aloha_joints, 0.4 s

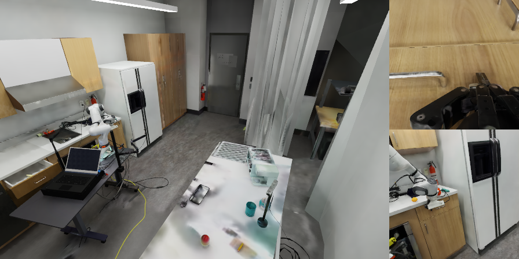R joints 46 40 -18 -111 83 144 -114, 365 -541 96, 55 -7 -83, 22 97 7, 0. Camera -1600 1720 1543, 19 -86 -48, -98 -21 0
[0.811, 0.703, -0.315, -1.937, 1.455, 2.518, -1.997, 0.00]

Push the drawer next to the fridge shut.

[0.815, 0.707, -0.307, -1.924, 1.470, 2.539, -2.019, 0.00]
